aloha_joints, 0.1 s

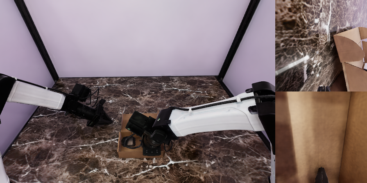R joints 68 116 77 -35 16 -29, 226 -34 16, 35 12 -93, 94 0 35, 0. L joints -21 112 60 -10 45 -33, 335 140 30, 4 -78 -63, -1 -63 78, 0. Camera -87 1 580, 76 0 -65, 0 -100 -1
[-0.369, 1.963, 1.050, -0.177, 0.784, -0.585, 0.00, 1.195, 2.029, 1.342, -0.614, 0.275, -0.511, 0.00]

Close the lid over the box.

[-0.378, 1.998, 1.056, -0.153, 0.850, -0.602, 0.00, 1.193, 2.038, 1.332, -0.607, 0.273, -0.506, 0.01]
